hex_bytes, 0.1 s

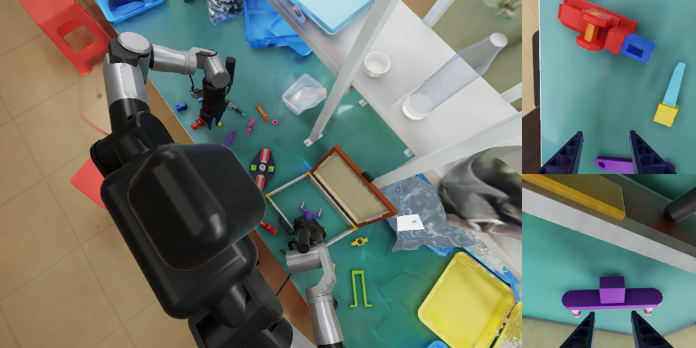R 189 999 49, 17 91 39, -91 0 41, 30. L -213 989 447, -23 92 -30, 61 38 70, 39. Camera 1044, 0 97 23, 100 0 0

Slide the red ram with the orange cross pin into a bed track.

800800800800800800B6583D7EF8007D981E94B9D4
